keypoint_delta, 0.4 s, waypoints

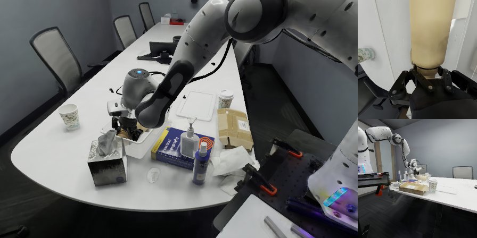R -222 588 663, -29 95 12, 87 31 -38, 65. Camera 641, 2 58 81, 100 -3 0

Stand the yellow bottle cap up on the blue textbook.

R483404524593535461526487489
